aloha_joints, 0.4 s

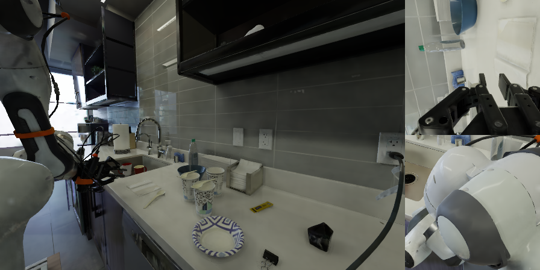R joints 41 -7 26 -158 -102 122 65, 344 325 111, 94 3 -35, -35 5 -94, 26. Camera 101 -433 364, 73 67 -10, 68 -73 0
[0.711, -0.120, 0.449, -2.761, -1.782, 2.125, 1.137, 0.29]

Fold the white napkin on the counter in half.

[0.711, -0.118, 0.449, -2.757, -1.783, 2.122, 1.136, 0.28]
